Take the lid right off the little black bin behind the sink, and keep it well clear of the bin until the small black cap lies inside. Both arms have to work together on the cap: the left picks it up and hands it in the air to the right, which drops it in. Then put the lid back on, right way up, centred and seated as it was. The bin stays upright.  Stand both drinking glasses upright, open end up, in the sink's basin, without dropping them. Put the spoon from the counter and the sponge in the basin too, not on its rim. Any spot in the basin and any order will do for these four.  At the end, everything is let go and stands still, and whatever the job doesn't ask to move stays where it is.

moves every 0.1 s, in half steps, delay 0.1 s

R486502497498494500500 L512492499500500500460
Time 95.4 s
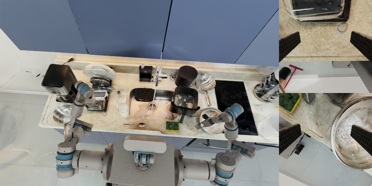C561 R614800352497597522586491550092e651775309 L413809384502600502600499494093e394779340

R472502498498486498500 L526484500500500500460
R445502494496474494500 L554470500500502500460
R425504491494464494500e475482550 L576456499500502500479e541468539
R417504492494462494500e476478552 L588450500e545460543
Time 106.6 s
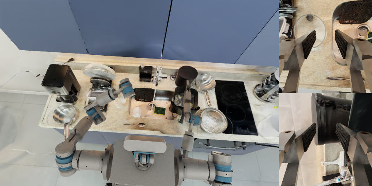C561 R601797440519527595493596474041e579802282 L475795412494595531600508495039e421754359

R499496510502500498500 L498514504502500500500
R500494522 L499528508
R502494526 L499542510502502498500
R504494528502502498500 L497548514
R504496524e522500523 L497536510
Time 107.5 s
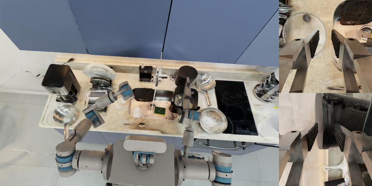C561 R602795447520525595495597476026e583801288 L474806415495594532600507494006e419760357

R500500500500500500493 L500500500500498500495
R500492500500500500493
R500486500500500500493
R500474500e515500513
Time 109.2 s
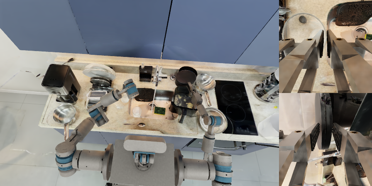C561 R598784422479535591508594466026e621801278 L486800415495595531600507495006e431753358

R485508377492452501490 L605498513
R481508379494456500490 L606502519500504502496
R473512380496462502490e538476417 L577528517
R467512380498468504490e512484413 L555552512
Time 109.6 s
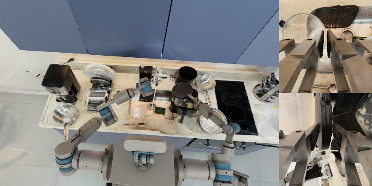C561 R593785396450538578520593468026e640795260 L508802419495595532600507494006e446745356

R462512384502472506490 L525580506
R460514385505476508490 L504596502
R458516383503478508490 L500606498
R456514383505478508490 L500608500
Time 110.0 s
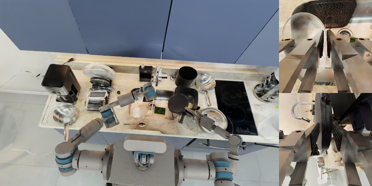C561 R584788370434533567522594476026e637791239 L510822419494595532599508494006e449749353

R458520389505480508490 L500604500e506556472
R462526394501484508490 L500602498e508548473
R470550410496494506490e424478415 L500570496
R477574425494504504490e408474416 L500536500
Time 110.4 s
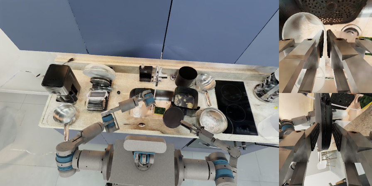C561 R576794348425528560521596481026e625786220 L509843419494595531599508494006e449757350

R482594441488514503490 L500522502
R488606451486520501490 L500518500
R490598469490524501490 L500510500500502500531
R489588483494528502490 L500504500500502500531
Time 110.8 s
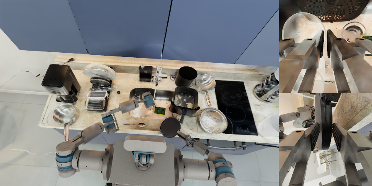C561 R573816337434533567518594471026e606779206 L510846419494595532599508494012e449758349

R491564493496520502490 L500500500500500500523
R494544498498510502490 L500500500500500500505
R498528500
R500518500
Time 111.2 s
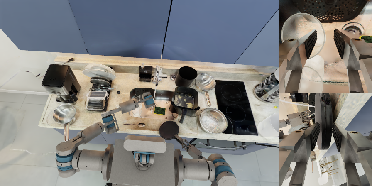C561 R572827336440534573515594469026e593776202 L510846419495595532599508493034e449758349

R500508502500500500520
R500504500500500500520
R500502500500500500515
hold
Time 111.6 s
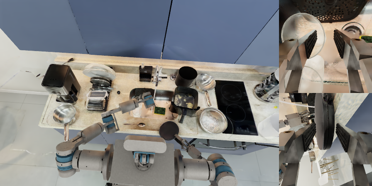C561 R572828336440534573515594469043e592776203 L510846419495595532599508493034e449758349

hold
hold
R507498489 L502486494
R517498479 L503472490
R520498475 L499450486
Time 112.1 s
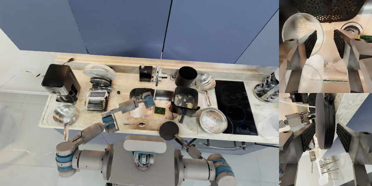C561 R573827334440533573515594470043e593775202 L511843418495595532599508493034e448759349

R520498473 L497432480e494508498
R511500485 L464430495496500498509e472510506
R504500496 L431432511492498497509
L413440520492498497506
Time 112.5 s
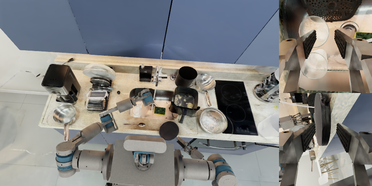C561 R576827331440533573515594469043e593773200 L506830416496595530599507492040e444759351

L408446525492498495500
L400466529492498497500
L398482533492498497500
L394494536494498496500
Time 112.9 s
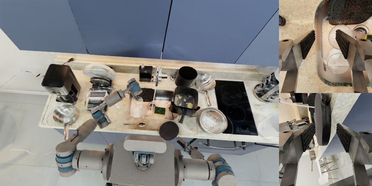C561 R576827331440533573515594469043e593773200 L482820423499597523600503493042e427758356

L390504538494498496500
L398506535494498496500e428488509
L408504533494498498500e438486508
L433502523
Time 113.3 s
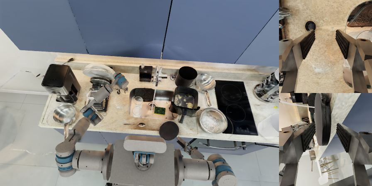C561 R576827331440533573515594469043e593773200 L460821431500598518600501493042e413757358

L461502515
L482502507
hold
hold
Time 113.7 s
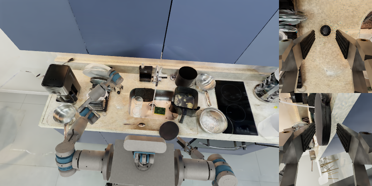C561 R576827331440533573515594469043e593773200 L455821432500598518600501494042e409756359

hold
L500514502498502498500
L500530504
L501544508
L501556510
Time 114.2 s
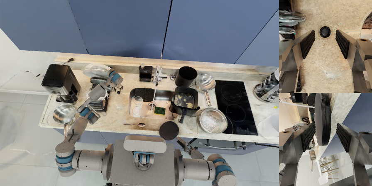C561 R576827331440533573515594469043e593773200 L455827434502598517600500493042e409757358

L498542506
L500522502
L500510502500500500478
L500504500500500500478
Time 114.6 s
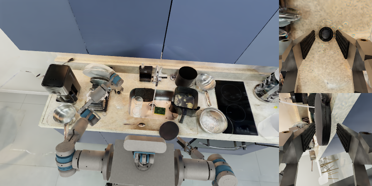C561 R576827331440533573515594469043e593773200 L455833435502599517600500493033e410759357

L500502500500500500488
L498500500500500500493
L500500500500500500493
L500500500500500500493
R498488500502496502512 L502482504
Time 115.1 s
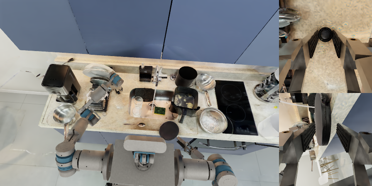C561 R576827331440533573515594469043e595774201 L455833435502599517600499493028e410758358

R496476500506490504512 L504466506
R496452500512478505508 L517448491502510496490
R494430502517470507500 L526438476504522494490
R485426509517470507500 L536452447509542487490
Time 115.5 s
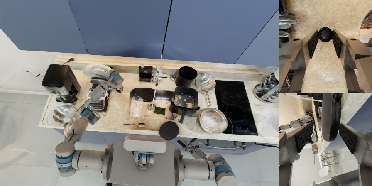C561 R574817330428525565515597479053e603778205 L459823433505598518599497484028e407759357

R477428514515470507500 L547466421513558483490
R464436525511474507500 L544476407511562483504
R454442533506478506500 L546474409513562481500
R451446538506478506500 L548474408513562481490
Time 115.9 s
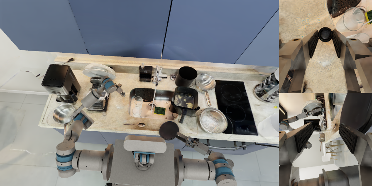C561 R567802336416515552511599489053e616787217 L470815415528594521579489440028e395766351

R449448542506480506500 L548472408513562481490
R445446544504480504500 L548470408513562481490
R445446542504480504500 L548470408511562483490e478520477
R447446542504480504500e510540608 L550470408511562483490e489516483
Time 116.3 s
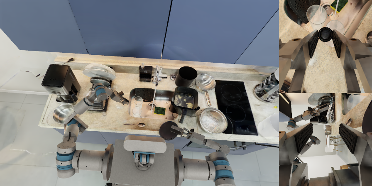C561 R555791345408510538508599493053e623796235 L480808395549587511539489409028e386771345

R447446542504480504500 L550470408511562481490
R449448542504482504500 L552466414510554477490
R449450540504482506500 L557464422508546473490
R464462529504486504500 L563460429506538466490
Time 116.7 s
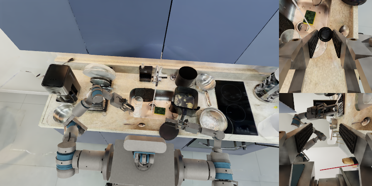C561 R544780353403506525505600496053e624802256 L491801376563577494495496400028e385775341

R477476520502492502500 L568456437503530462490
R489488509 L574456447497518456490
R498496502 L579450456492510450490
L584448462488504447490
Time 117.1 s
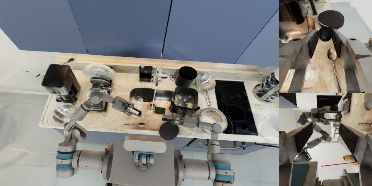C561 R541777356402505522504600498053e623803265 L508791365584552482478501402028e389784332

L586446468486498445490
L578450472486498449490
L570454475487498453490
L549468483490498469490
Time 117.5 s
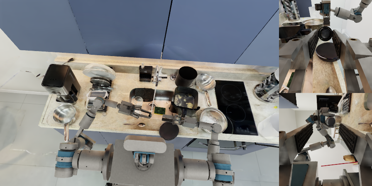C561 R541777356402505522505600498053e623803265 L525780359597514479479501402028e398796319

L529482488493500480490
L514490495497500490504
L502496498498500498490
L500500500500500500493
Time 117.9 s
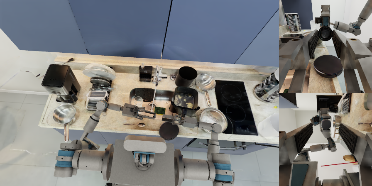C561 R541777356402505522505600498053e623803265 L529778357598505479479499402028e403799314

L500500500500500500493
L500500500500500500493
R482502503
R466502506
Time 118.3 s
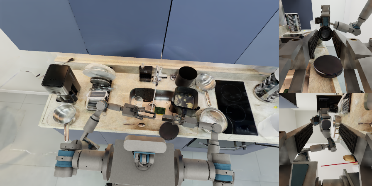C561 R539777356402505521505600497053e622803266 L529778357598505479479499402028e403799314

R453502509
R443502514
R457502511
R474500506
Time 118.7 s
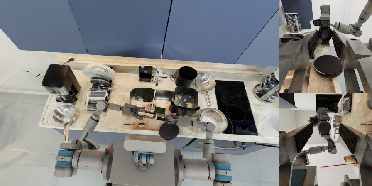C561 R529778358402505521504600497053e617804268 L529778357598505479479499402028e403799314

R486500501500498500467
R496500500500498500467
R500500500500500500477
R500500500500500500491
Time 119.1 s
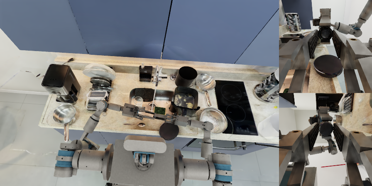C561 R528778359402505521504600497030e616805269 L528779357598506479479499402028e403799314

R500500500500500500491
R500500502500500500491
L498498500500500500523
L498500500500500500523
R524496500 L480500503500500500516
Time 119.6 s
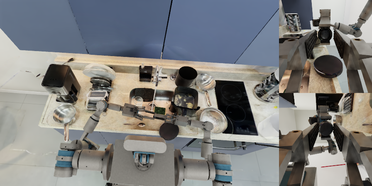C561 R528778359402505521505600497030e617804268 L528778357598505479479500402047e403799314

R548492501500502500490 L463498509
R569496537498520494490 L455498511
R581498572495538490490 L455498509
R585500590495546488490 L474500504
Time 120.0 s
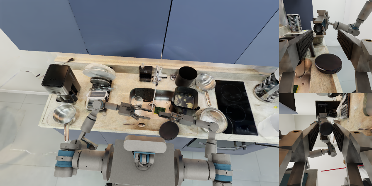C561 R541777367407509535507600494030e621803267 L520777359598505480480499402049e400799313

R585504598493550486490 L494500502
R583502598493548486490
R583502598495548484490
R581502601498542478490
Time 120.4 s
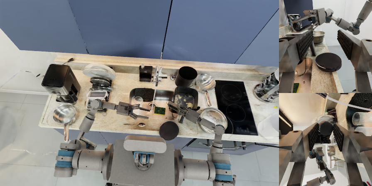C561 R560778388427521565514598483030e625802267 L519777360598505480480500402049e398799313

R579500601500534470490
R575498601501526460490
R571500603503520454490e522474617
R570498605504512446490e521462627
